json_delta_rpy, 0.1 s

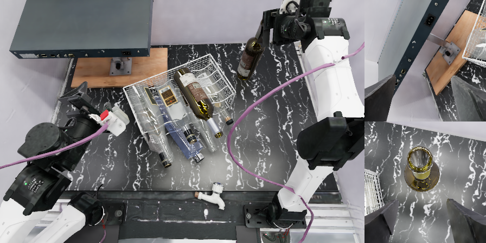R 545 -285 273, 78 18 -60, 23 -97 0, 68. L 276 227 327, 95 -30 -9, -23 -50 -84, 77. Camera -9 -7 789, 42 2 -91, 1 -100 -2

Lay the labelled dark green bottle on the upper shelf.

{"right": {"position": {"x": 7.6, "y": 1.9, "z": -4.7}, "rotation": {"roll": 0.0, "pitch": 0.1, "yaw": 0.0}}}
